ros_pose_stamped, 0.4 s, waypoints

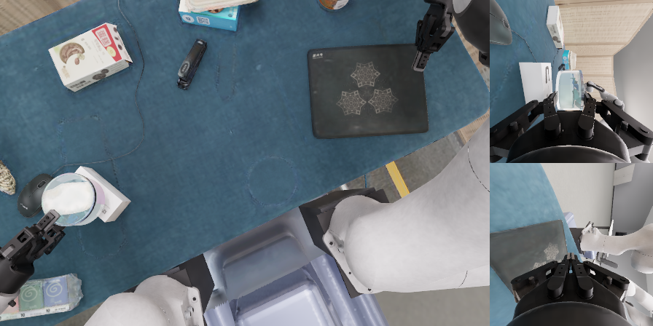R 289 -472 124, -70 45 -56, -48 29 83, 1. L 260 338 126, 47 -88 -9, 6 -7 100, 52. Camera 156 -29 799, 10 -3 -99, -37 -93 -1
right_pose: {position: {x: 0.2886, y: -0.4725, z: 0.1240}, orientation: {x: 0.430, y: -0.772, z: -0.414, w: 0.220}}
right_gripper: {position: 0.0014}
left_pose: {position: {x: 0.2604, y: 0.3381, z: 0.1256}, orientation: {x: 0.715, y: 0.187, z: 0.160, w: 0.654}}
left_gripper: {position: 0.0520}

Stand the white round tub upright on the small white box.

right_pose: {position: {x: 0.2979, y: -0.5839, z: 0.0940}, orientation: {x: 0.523, y: -0.754, z: -0.302, w: 0.259}}
right_gripper: {position: 0.0000}
left_pose: {position: {x: 0.2649, y: 0.3385, z: 0.1196}, orientation: {x: 0.716, y: 0.180, z: 0.169, w: 0.653}}
left_gripper: {position: 0.0120}
